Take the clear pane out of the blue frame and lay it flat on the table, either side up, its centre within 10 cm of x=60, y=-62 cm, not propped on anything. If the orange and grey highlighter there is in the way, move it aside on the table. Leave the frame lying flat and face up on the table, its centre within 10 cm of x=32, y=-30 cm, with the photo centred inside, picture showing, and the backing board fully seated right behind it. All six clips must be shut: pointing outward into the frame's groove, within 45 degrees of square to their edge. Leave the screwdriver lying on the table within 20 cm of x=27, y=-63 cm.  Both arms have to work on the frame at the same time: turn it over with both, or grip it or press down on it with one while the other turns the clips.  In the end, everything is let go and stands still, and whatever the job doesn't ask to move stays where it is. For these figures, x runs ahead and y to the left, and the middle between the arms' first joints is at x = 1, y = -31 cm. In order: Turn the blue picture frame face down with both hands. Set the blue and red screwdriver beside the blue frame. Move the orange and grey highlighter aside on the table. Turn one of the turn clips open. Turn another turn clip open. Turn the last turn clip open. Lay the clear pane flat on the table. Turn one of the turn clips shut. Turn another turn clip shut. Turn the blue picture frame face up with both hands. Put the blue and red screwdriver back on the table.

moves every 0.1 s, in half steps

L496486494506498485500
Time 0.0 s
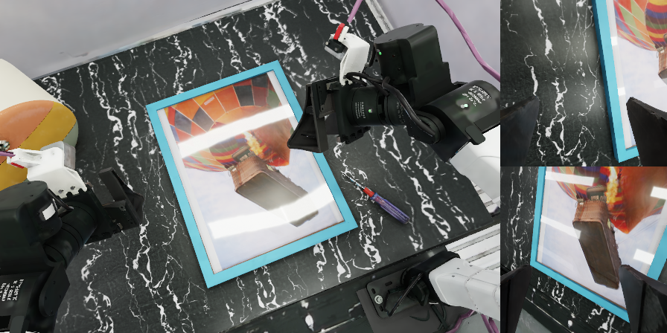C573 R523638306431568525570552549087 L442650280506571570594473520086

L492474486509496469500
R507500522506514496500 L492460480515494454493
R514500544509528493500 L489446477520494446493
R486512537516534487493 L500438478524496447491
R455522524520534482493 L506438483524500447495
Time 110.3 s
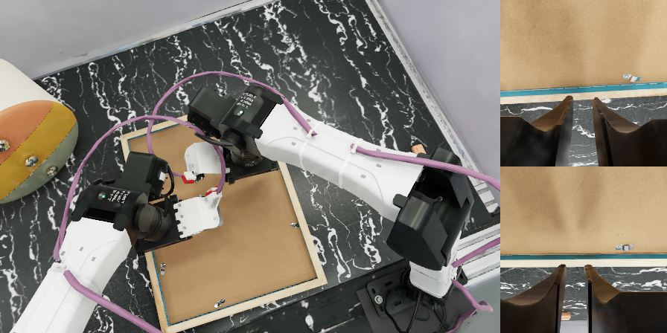C573 R506669300496600500472499596019 L455675266515599499528495404019

R502500505 L500492500
R503504503 L501492503
R503504503 L500492504
R503504503 L499494502
R502504501 L501494503
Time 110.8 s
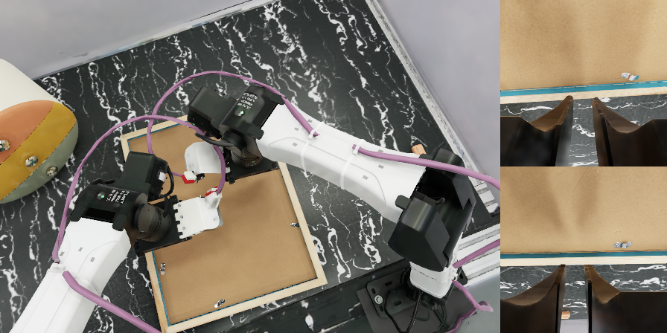C573 R506668301496600501472497596019 L455674266515599499527495404019

R502504501 L499496502
R500504500
R500504500
hold
hold
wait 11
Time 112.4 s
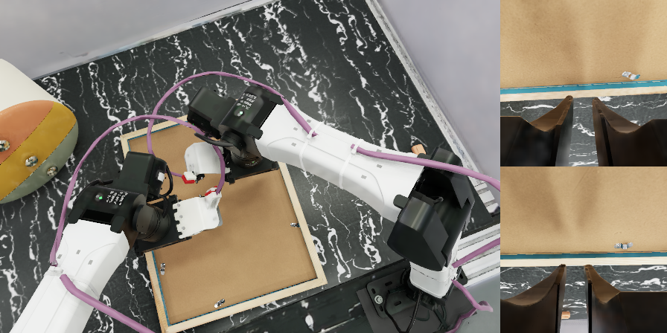C573 R506669301496600501472498596019 L455674266515599500527496404019

hold
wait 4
R526496510501494498507 L477500493502504501507
R552496520500488496507 L451498488502510501507
R572494518500496496505 L432496494502506501505
R585486519503506499500 L427492502502502501500
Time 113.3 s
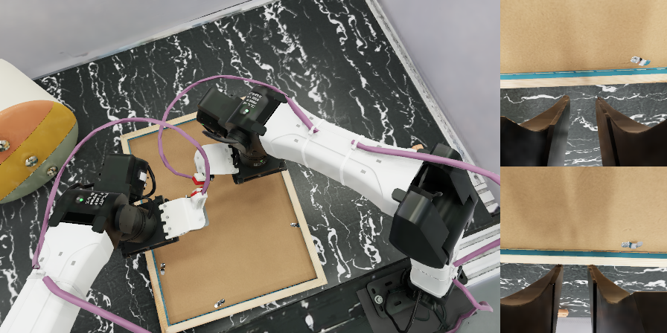C573 R512672302501600499470502595025 L448674266515599501529496404026

R571474488505508504500 L443494526
R555472455506506507500 L460498543498506499500
R536476445504502506500 L478498547496508499500
R528484431504504506500 L481508557494506500500
R522490425504504508500 L480512554492502499500
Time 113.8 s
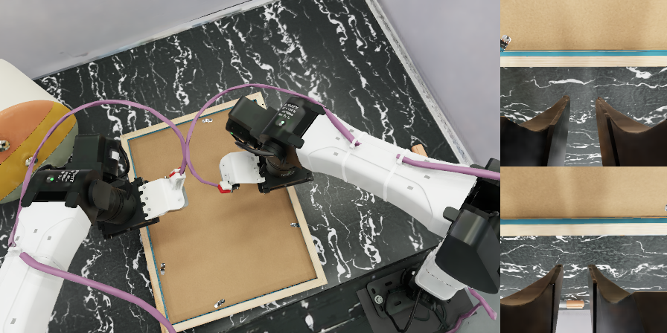C573 R523670295501600500473501596025 L440673276515599504530499405026

R521494431502506505500 L482508547494502500500
R511494430502504505500 L488512555496500499500
R499498435504504508500 L495516554
R499504444502504505500 L500514545
R493506450500504504500 L508520537494502500500
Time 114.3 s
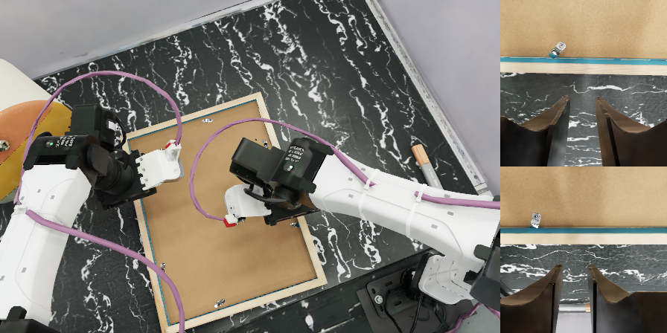C573 R525671282501600500472501596025 L438674288515599505532500405026

R485504460502506505500 L516522521492502499500
R484506462502506505500 L519520522494502500500
R489504468500504504500 L520518516494502500500
R493504472501502503500 L519516511494502500500
R498502478499500502500 L522514510494502500500
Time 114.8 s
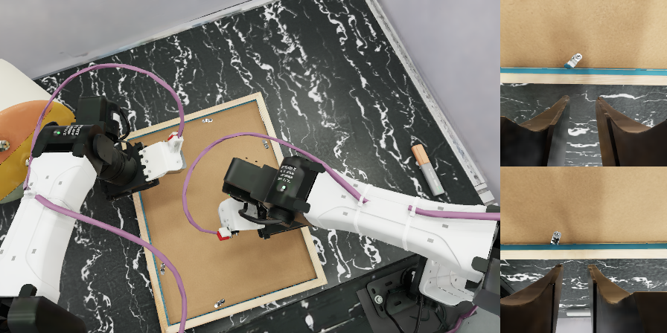C573 R522673277500600500473500596025 L438677292515599505532500405026

R498504476 L524514511494502500500
R499504474500498500500 L524516509494502500500
R501506475498498499500 L523518507494502500500
R501506475499496497500 L523518507494504500500
R501506479 L521516508494502500500
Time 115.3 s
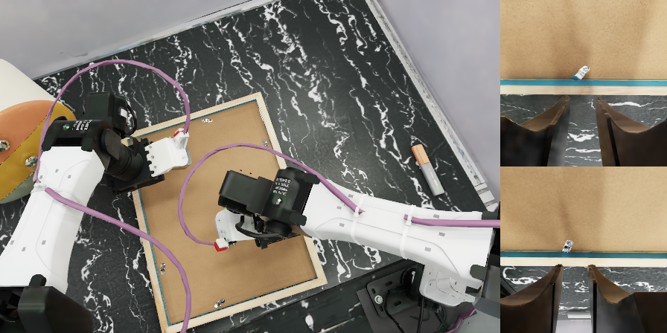C573 R520674273500600500470500595025 L440678295515599505531500405026

R504504484 L518512504494502500500
R506504489 L515510499494502500500
R507504492 L512508496494502500500
R507504494 L513508494494502500500
R507504494 L513508494494502500500
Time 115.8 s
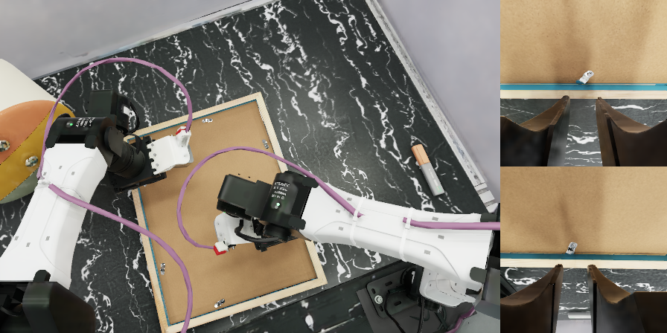C573 R520674272500600500469500595025 L441678296515599505530500405026

R507504494 L511510493494500500500
R504502495 L508508495
L503504497
hold
hold
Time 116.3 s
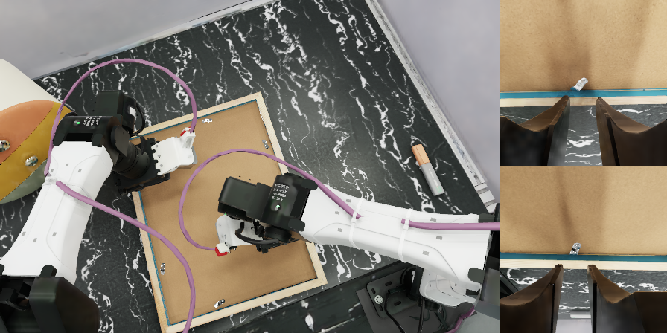C573 R521675272501600500470501595025 L442680295515599502530497405026

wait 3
L500500500502518501500
L502500501504536501500
L504502500504550501500
L508502496506560502500
L509502493504564501494
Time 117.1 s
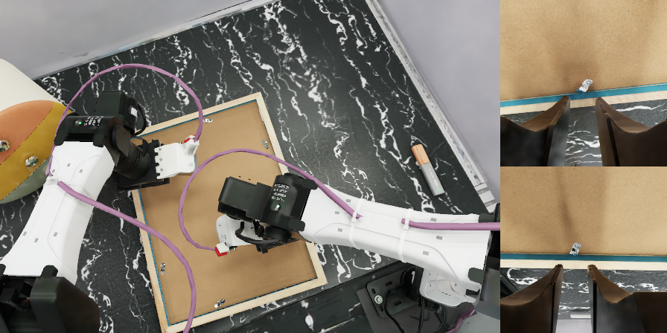C573 R521675272501600500470501595025 L443680296515599501513499401025

L509502488504566501494
L509496493506566500493
L510492491508566501500
L510488491508556501495
L510482491508546501500
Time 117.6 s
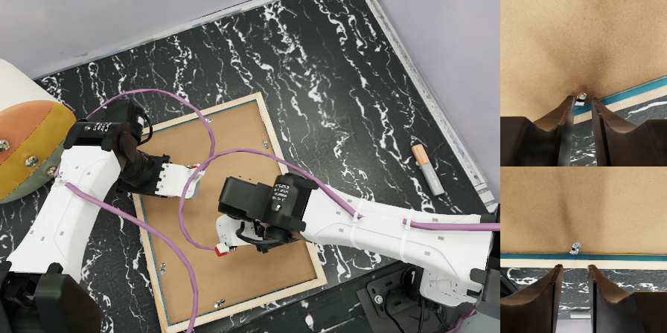C573 R521674272501600500470500595025 L444683294515599495480498402016

L506480500511532500500
L502482505511522500500
L496490505511514500500
L493496506511510500500
L491504501508508501500
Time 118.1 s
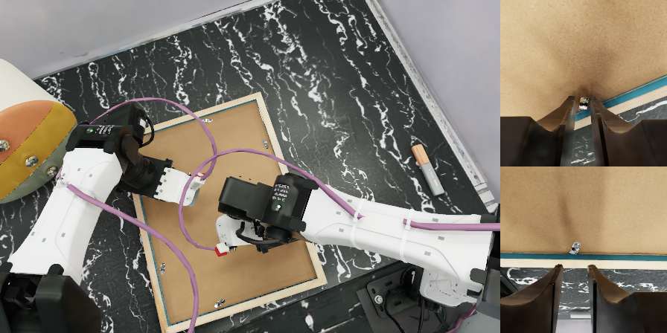C573 R521674272501600500470500595025 L445684295515599496472500404015

L491506501506506500500
L489504500504506500500
L488506498504506500500
L488506498504506500500
L488506498
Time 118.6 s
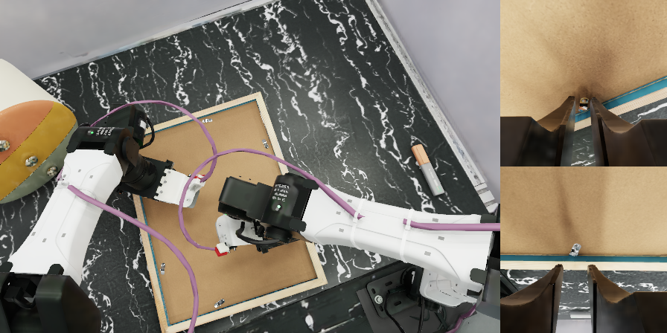C573 R521674272501600500470500595025 L445685295515599496471501404015

L488506498
L488506498
L490506498
L490506498
L491504496500500500494
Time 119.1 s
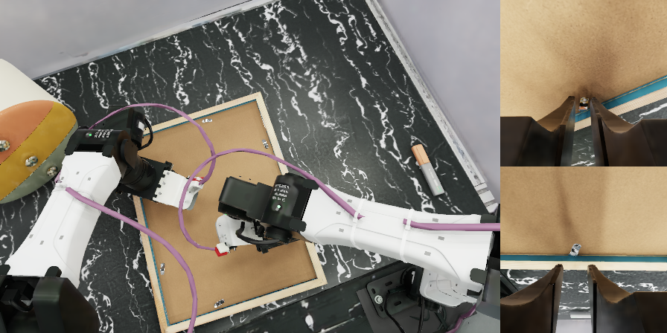C573 R521674272501600500470500595025 L445685295515599497469502405014

L491506496499500502494
R498500499502508501500 L491504495497492501487
R499500497501518503500 L491504495497486501491
R494502498501530503500 L494504493497474501494
R491504501503540503500 L494504493496462500494
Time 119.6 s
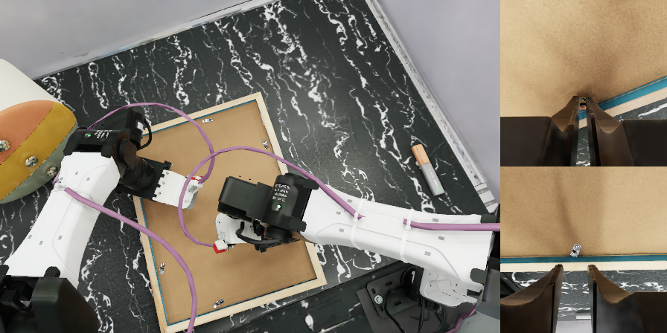C573 R521674271500600500476500597025 L444685295516599498472502404007

R489506502504546501500 L494504493494450500494
R485508505504548501500 L494504493493442502494
R482510508502540501493 L496504494491436501494
R479512511502532501494 L496504494491434501494
R478512513502522501495 L497504497491434501494
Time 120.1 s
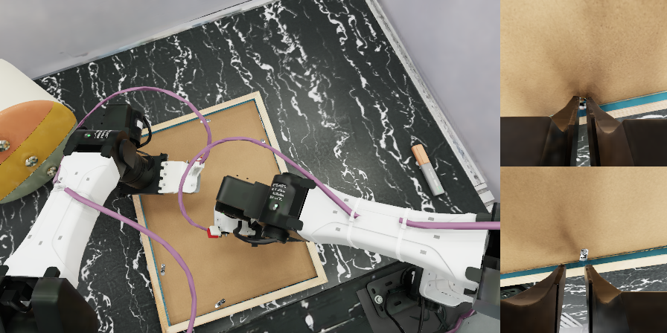C573 R519675270500600501496499600020 L444685294516599501500501400007

R479512516503514503500 L498504499491434501494
R486516514503510503500 L497502501491434501494
R491522514503508503500 L499502502491436501494
R502530511501506498500 L499502502491436501494
R514534507500506494500 L498504499491438501494
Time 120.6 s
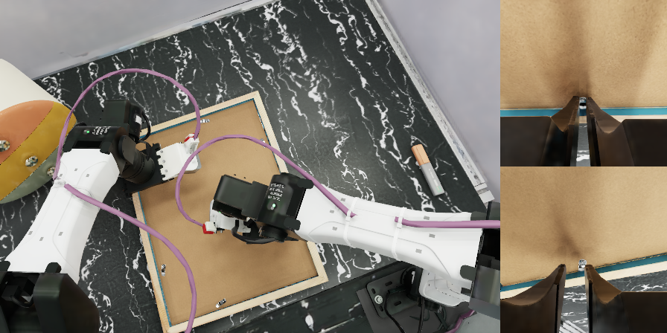C573 R517676271496600502499497600020 L444685295516599504533498406007

R519532505498506493500 L498502499491452501494
R519530505499506491500 L500502500491450501494
R519526507498506493500 L500502500491448501494
R514522507498506493500 L500504500491442501494
R514520507498506493500 L500504500491440501494
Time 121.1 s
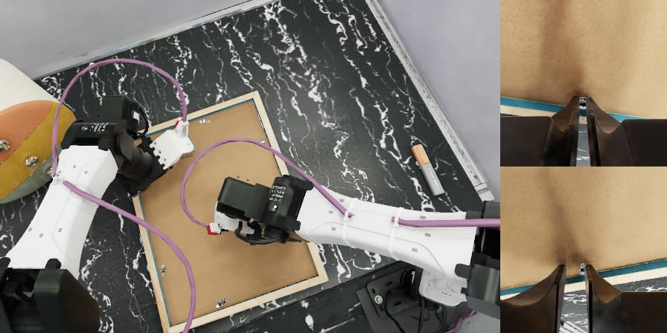C573 R519679271498600502499498600020 L443685295515599506555496416007

R511516506500506494500 L500502500492438499494
R511516506500506494500 L500502500491438501494
R511516506500506494500 L502502501491438501494
R511516506500506496500 L502502501491436501494
R511516504498504495489 L502504501492436499494
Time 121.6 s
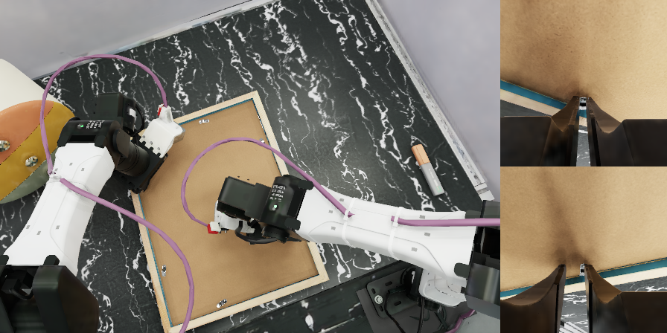C573 R519679271498600503501497600018 L443685295513599508581494441007

R511514504498504495489 L502504501492436499494
R509512499498508495484 L503504503492438499494
R507510492498512495492 L503506503492438499494
R508508490498524495500 L503506503492436499494
R506506489497534497500 L503508503492436499494
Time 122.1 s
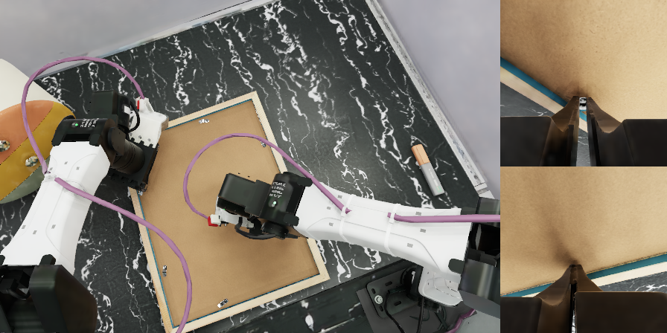C573 R519680273499600505508495600000 L442684295511599510595493471007

R506506489499542497500 L505510504492436499494
R506504489498550499500 L505510504493438497494
R506502489498552499500 L503512503493448497494
R506502489498556499500 L501512503493458497494
R506502489498556499500 L503512503494470498494
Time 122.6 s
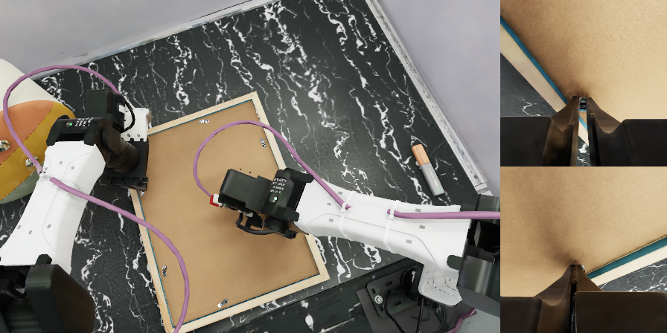C573 R519680274499600508535493593000 L442684295508599511600492497007

R506502489499556497500 L503512503494480498494
R506502489498556499500 L503512503496486500494
R507502488498556499500 L503512503496490500494
R506502489498558499500 L503512503496492500494
R506502489498558499500 L503512503496494500494
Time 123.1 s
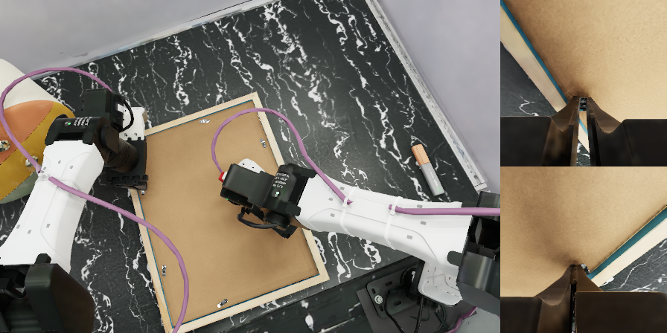C573 R519680274501600509563492577000 L442684295508599511600492503007

R506502489498558499500 L504512501496494500494
R506502489498556499500 L504514500
R507500492499546497500 L503514499
R510500495499536497500 L503512499
R510500495499522497500 L503512499
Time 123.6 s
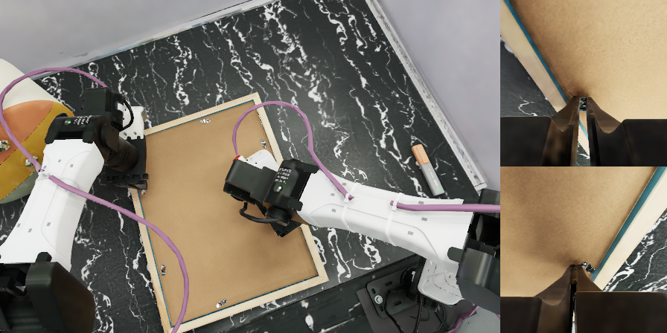C573 R519680273503600509581493558000 L442684296508599511600492505007

R510500497499512497500 L503512499
R508500496499506497500 L503512499
R508500496 L503512499
R508500496 L503512499
R508500496 L503512499
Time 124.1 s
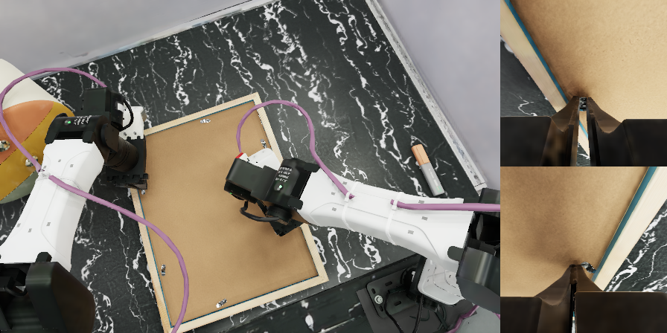C573 R519681273503600509584493553000 L442684296508599511600492505007

R508500496 L503512499
R508500496 L503512499
R513498494500500496514 L503512499
R515496493498500493513 L503512499
R518490492498500493512 L503512499
R522486493499498491500 L503512499
R519478494501498492500 L503512499
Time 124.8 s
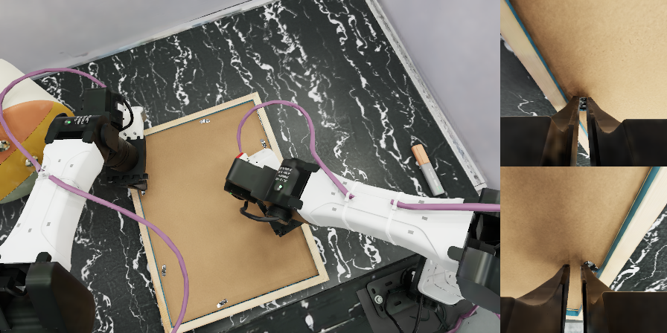C573 R519681273502600508585494553012 L442684296508599510599492506007

R517472496500498494500 L503512499
R517468496500498494500 L504512500
R514464497500498494500 L504512500
R513460499500492496500 L503510499
R513456500501488496500 L502506501
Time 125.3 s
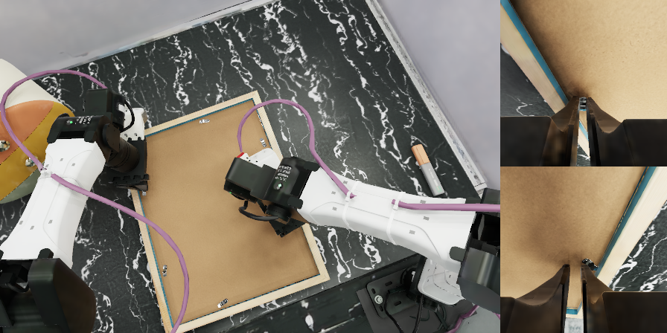C573 R520679273504600507585493553012 L442685295508599509599492506007

R510456502501474498500
R509454504501462498500
R507454503500450500500
R501454503499444502500
R494456504499440504500
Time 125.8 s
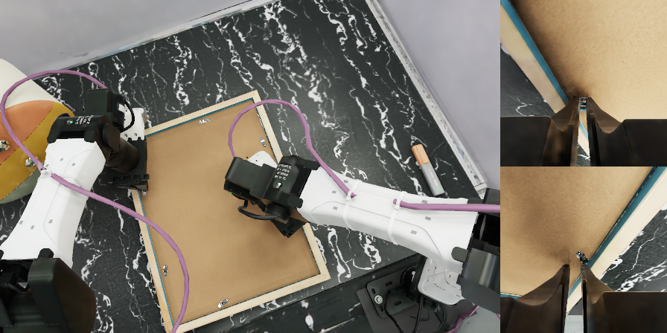C573 R522677273506600506574492567012 L442685295508599509599492506007

R493456502499436504500
R492458499498434506506
R491460496496434505506
R487458495495432507506
R483458494495432509500
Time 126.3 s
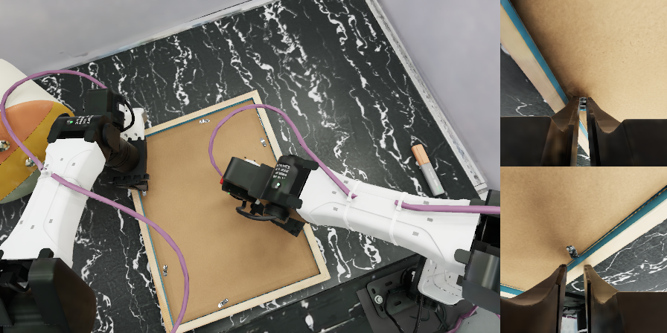C573 R523676274506600505549492587018 L442685295508599509599492506007

R483458494495432509500
R484460492495432509500
R482458491495432509500
R482458491495432509500
R478456492496432511505
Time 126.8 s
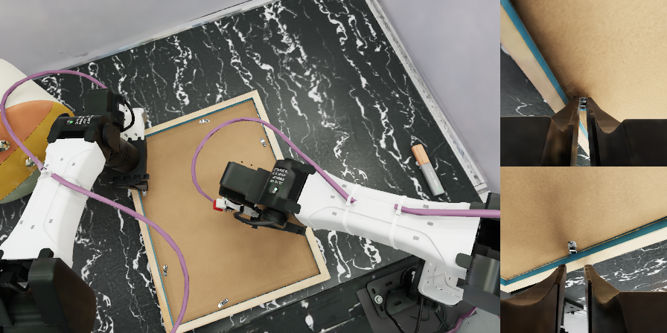C573 R523675274506600503520495598019 L442685295508599509599492506007

R477456493496432511505
R472460494497432514505
R468462494496432516500
R469472493496438516500
R471480491496446516500
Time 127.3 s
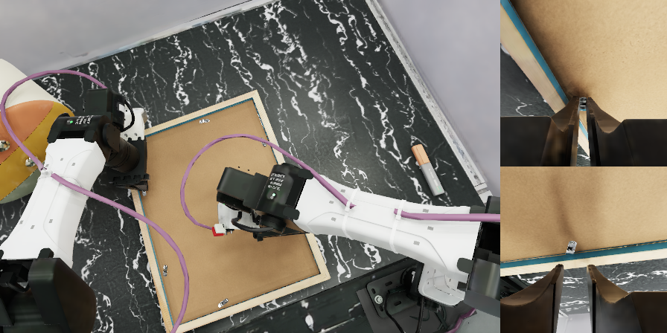C573 R522674274505600502487499599024 L442685295508599509599492506007

R471480491498458516500
R479484488497468514500
R487488484498476510500
R494492483497482507500
R494492483497484507500
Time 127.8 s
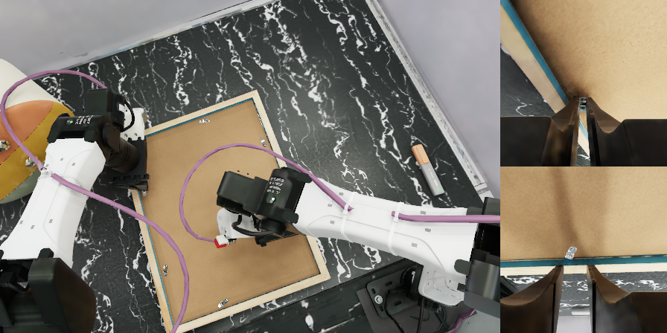C573 R522676274505600501473500596024 L442685295508599509599492506007

R490488486496486509500
R486484486498488510500
R485480488498488510500
R485480488498490510500
R485480488498490510500
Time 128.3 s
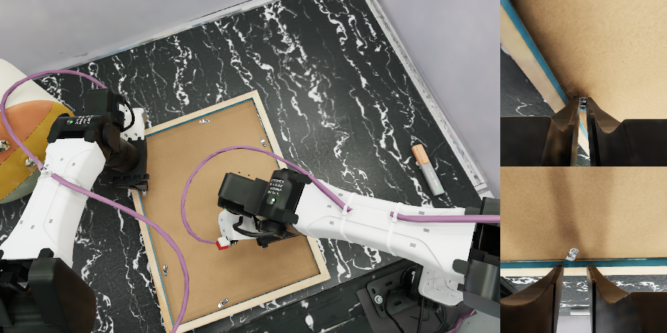C573 R523677274505600501472501596024 L442685295508599509599492506007

R486480486498490510500
R487482489498490510500
R490484492499494508500
R494492498
hold
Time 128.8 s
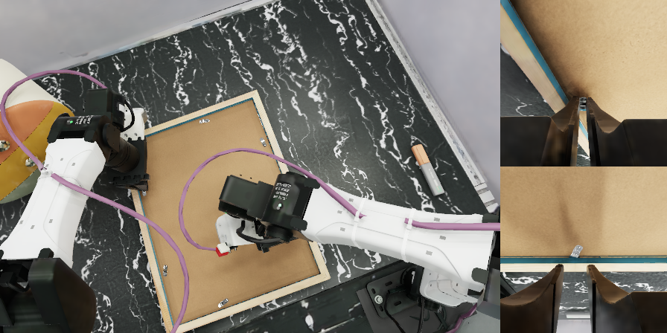C573 R521674272500600500468500595024 L442685295508599509599492506007

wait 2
R495504502500516500500
R492506504502534501500
R492508505504548501500
R488510508504558501500
R487512512504552501495
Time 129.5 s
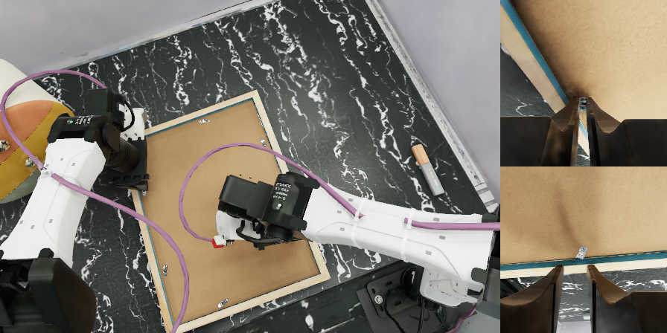C573 R521674271500600500480500598024 L442685295508599509599492506007

R485512518504542500494
R483510522506530502495
R483508523507520505500
R489514524507514505500
R494520521506512502500
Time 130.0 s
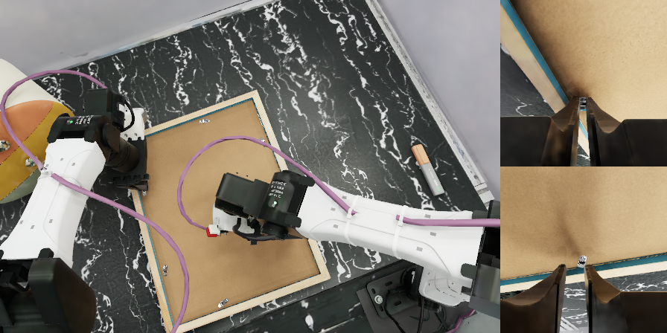C573 R518676272498600501493499600019 L442685295508599509599492506007

R504524518504510500500
R514526514504510495500
R522528510503510493500
R521524512503510493500
R519522511503510493500
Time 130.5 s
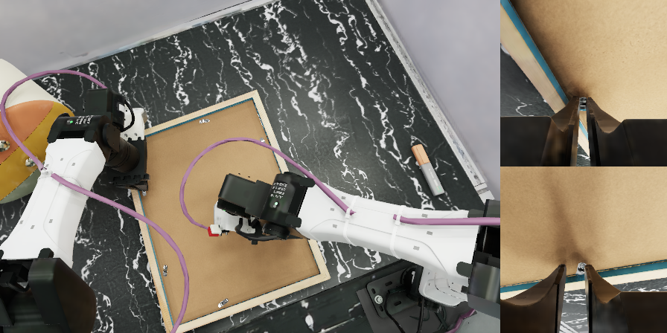C573 R519678272498600501494499600019 L442685295508599509599492506007

R519520511503510493500
R517518513502510494500
R517516513502510494500
R514514514502510494500
R512512513502510494500
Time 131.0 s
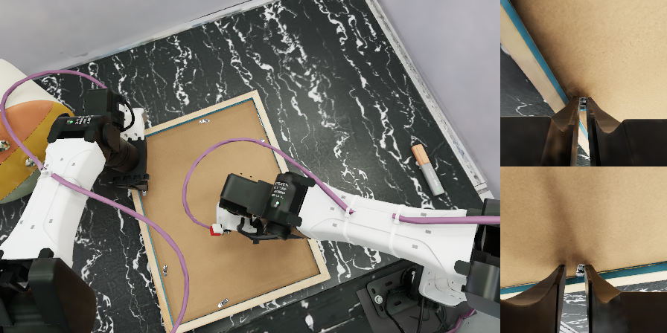C573 R520679272498600501494499600019 L442685295508599509599492506007

R513512511502508494500
R513512511502508494500
R512512509502508494500
R509510505502506494500
R509510505502504494500
R509508504
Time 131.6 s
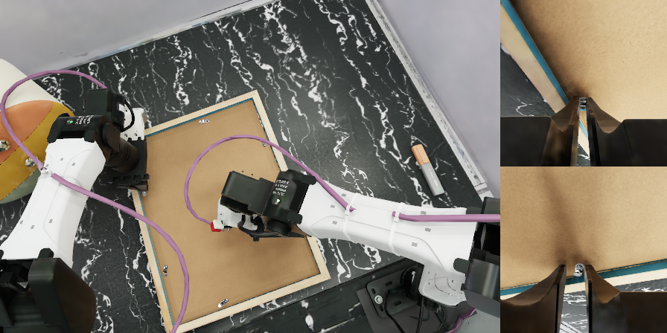C573 R520679273498600501498499600019 L442685295508599509599492506007

R507508503
R507508503
R507508505
R506508507
R506508507500500496489
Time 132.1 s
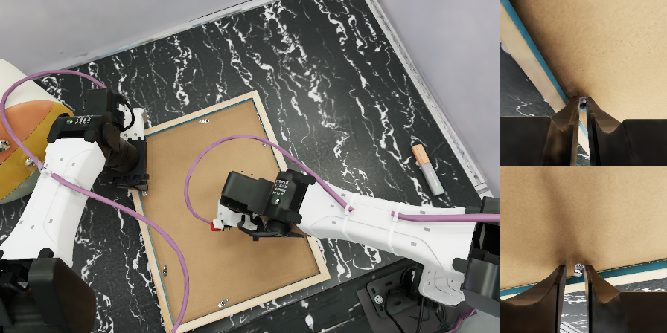C573 R520680273498600502499498600018 L442685295508599509599492506007

R504508508500500496489
R503506503500504496484
R501506498499508497491 L502504501
R501506498501522498494 L504504501
R501504498501532498494 L502504501
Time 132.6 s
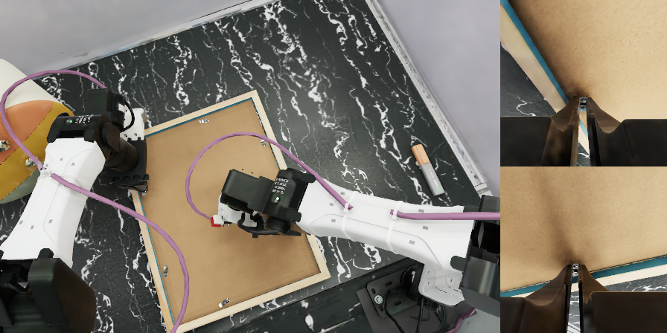C573 R520680274499600503502497600007 L442685295508599508599492506007

R501504498501544498494 L502504501
R501504498501548498494 L502504501
R499504497501552498494 L504504501
R499504497501554498494 L502504501
R499504497501556498494 L502504501
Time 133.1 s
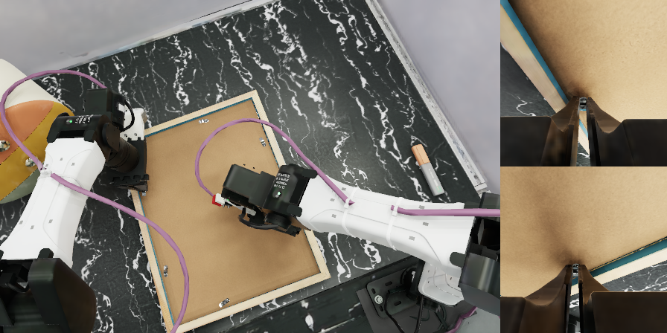C573 R520680274499600506532495595007 L442685295508599508599492506007

R499504497501556498494 L502504501
R499504497501556498494 L502504501
R499504497501556498494 L502504501
R497504497502556501494 L502504501
R497504497502556501494 L504504501
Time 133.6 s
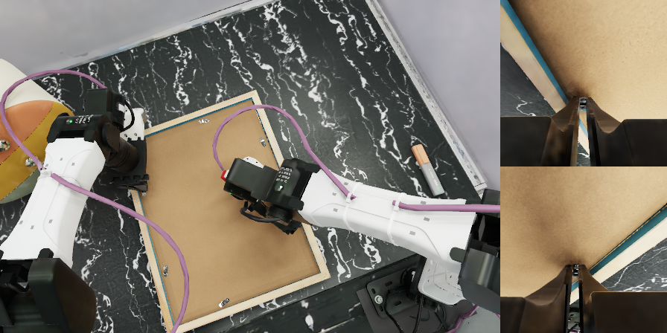C573 R521680275501600508558493581007 L442685295508599508599492506007

R497504497502556501494 L502504501
R500504496500556500494 L502504501
R501504496501544498494 L502504501
R503504497500534500494 L502504501
R501504496500520500494 L502504501
